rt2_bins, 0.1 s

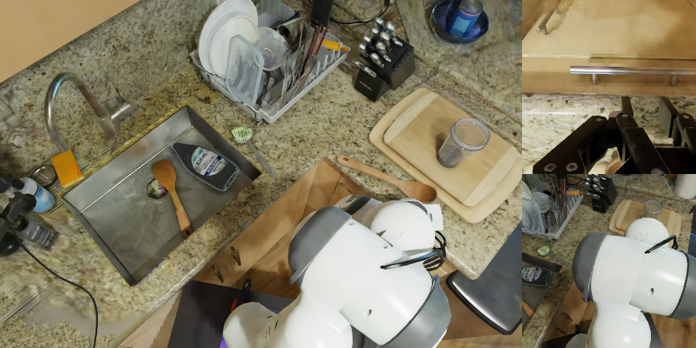R 432 -300 27, 33 -22 -92, 57 82 1, 33. Camera 1 32 1081, 44 8 -90, 18 -98 0

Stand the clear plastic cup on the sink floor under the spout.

0 137 120 141 129 130 130 162
